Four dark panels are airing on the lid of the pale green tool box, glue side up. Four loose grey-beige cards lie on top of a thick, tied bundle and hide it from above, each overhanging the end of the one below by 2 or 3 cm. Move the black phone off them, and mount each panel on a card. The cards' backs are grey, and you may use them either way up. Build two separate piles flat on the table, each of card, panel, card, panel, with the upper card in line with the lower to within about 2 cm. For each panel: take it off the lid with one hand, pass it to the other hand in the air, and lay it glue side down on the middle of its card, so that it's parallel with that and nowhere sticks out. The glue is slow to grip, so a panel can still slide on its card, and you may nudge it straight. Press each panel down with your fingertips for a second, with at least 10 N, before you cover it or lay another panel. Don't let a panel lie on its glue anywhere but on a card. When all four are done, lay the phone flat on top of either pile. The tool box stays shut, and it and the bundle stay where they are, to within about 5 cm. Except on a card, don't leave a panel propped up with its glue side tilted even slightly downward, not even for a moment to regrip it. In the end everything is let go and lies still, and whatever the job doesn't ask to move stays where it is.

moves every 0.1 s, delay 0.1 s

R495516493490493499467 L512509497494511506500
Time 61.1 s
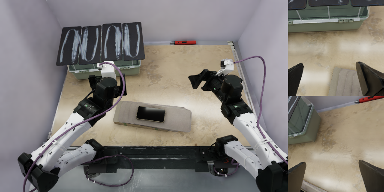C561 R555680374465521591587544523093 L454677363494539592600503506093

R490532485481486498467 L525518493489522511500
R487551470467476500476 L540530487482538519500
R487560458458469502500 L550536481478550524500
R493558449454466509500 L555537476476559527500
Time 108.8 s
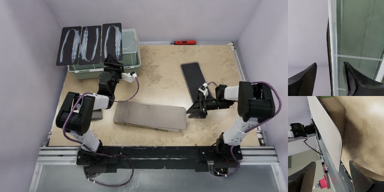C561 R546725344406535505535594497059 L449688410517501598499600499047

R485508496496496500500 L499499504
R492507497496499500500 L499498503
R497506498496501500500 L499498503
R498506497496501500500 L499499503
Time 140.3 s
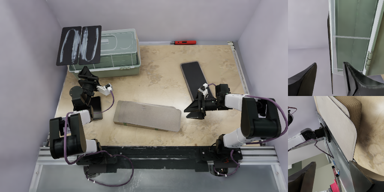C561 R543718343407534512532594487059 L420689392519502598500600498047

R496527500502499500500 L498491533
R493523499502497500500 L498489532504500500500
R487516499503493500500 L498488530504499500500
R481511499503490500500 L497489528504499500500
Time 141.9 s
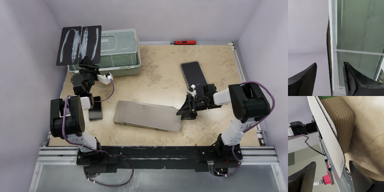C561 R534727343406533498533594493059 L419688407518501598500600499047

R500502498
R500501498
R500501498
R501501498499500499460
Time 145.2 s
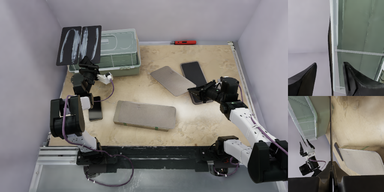C561 R547700369445545570519589459003 L419687407518501598500600499047

R476497547511517505498
R479492536513513505498
R489495527511510505498
R495499521510508504498
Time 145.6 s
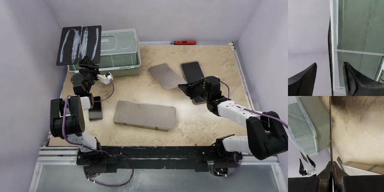C561 R538707378453545576515589457003 L419687407518501598500600499047

R500502515509506504498
R501506511508505504498
R501508508506504503498
R501510506505503503498
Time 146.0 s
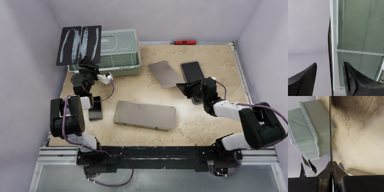C561 R537710381456542579513591460003 L419687407518501598500600499047

R501506505504502502498
R501503503503502502498
R501500502
R501500502
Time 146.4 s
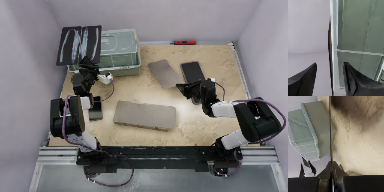C561 R537713382456538581512592463003 L419687407518501598500600499047

R501499502
R501499502
R501499502
R500499502
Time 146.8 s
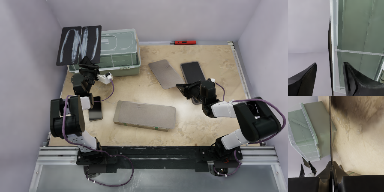C561 R537713382456538582511592463003 L419687407518501598500600499047

R500498502
R499498501
R499498500
R499498500
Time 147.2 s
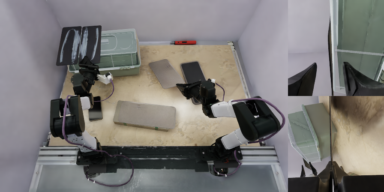C561 R538713383457537582510592463003 L419687407518501598500600499047

R499498500
R499509499496499499540 L500501500500500500460
R500519498492499498540 L500500500500500500460
R500530498487499497540 L500500500500500500464
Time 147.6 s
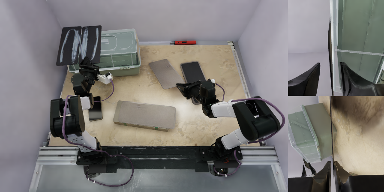C561 R538713383457538582510592463008 L419687407518501598500600499036

R499533500485499496540 L500500499500500500492
R498526502486499497540
R497516506488499497537
R498505503493499499514 L501489498500501499500
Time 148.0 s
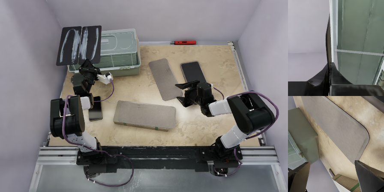C561 R539727380460555574515583446082 L419687407518501598500600499002

R500501497495499499508 L502479497499501497499
R503496489497499500500 L510466494499502483499
R504491485 L519455492500504469499
R505481483500500500500 L536447490501508451499
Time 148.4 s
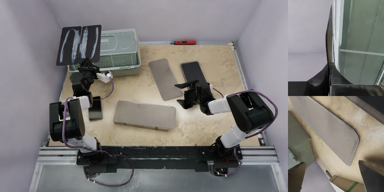C561 R539730379462561570516579440092 L420683406519501598506600498002

R506475484500501499500 L549446490501512439499
R503459493506502500500 L558452490497516430499
R501448500511503500500 L562456489493518425499
R499436510518504502500 L563464490488520423499
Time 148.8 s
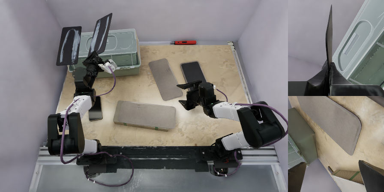C561 R540723375462559571515580442092 L433669404528490596548588496002

R498426517524504503500 L564469490484521422499
R498419524529504504500 L565477492479522423499
R499413526533503504500 L566483493476522424499
R501410527535503505500 L567492495471522426499
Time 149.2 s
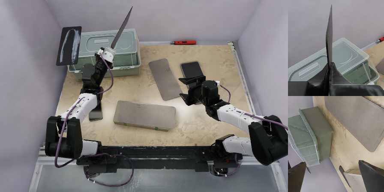C561 R540706377464544583511590457092 L457660402538480590591526468002

R502407526536503505500 L567501497466522427499
R502411526534503506500 L565509497461521430499
R502415526531503506500 L564511496459520431499
R499428527525503506500 L560512494456518435499
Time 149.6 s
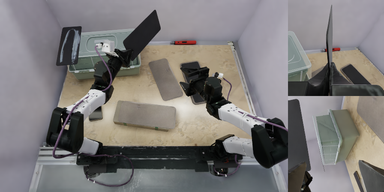C561 R540691383465524590507597477092 L477662400545483588579463452002

R497441530520503505500 L556515493455517439499
R493456532515503503500 L546513492458513448499
R490465532512502503500 L539510492462511455499
R488469531510501502500 L529506493469508465499
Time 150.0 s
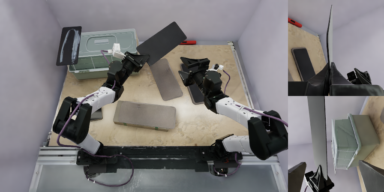C561 R538679392467509594502600491092 L497671397554496584531408476002

R488471529509500502500 L522502494475506471499
R491471519509500502500 L512497496484503481499
R494472510509500502500 L507494498492502488499
R497473504509499502500 L503492499497500493499
